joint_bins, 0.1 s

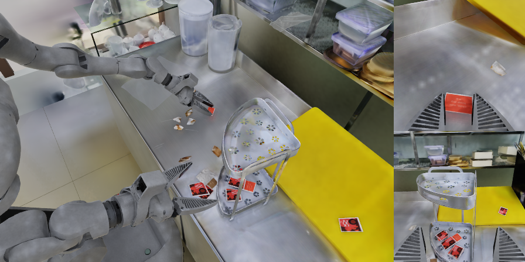R joints -129 4 7 -162 6 -16 6, 330 -258 318, 92 0 -38, -2 -100 -3, 119. L joints 25 27 28 -51 -13 10 -35, 668 174 33, 59 -50 -64, -65 -76 0, 48. Camera 126 -553 983, 34 53 -78, 84 -54 0

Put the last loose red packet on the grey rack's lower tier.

128 128 128 128 128 128 128 252 133 133 125 111 126 139 129 88
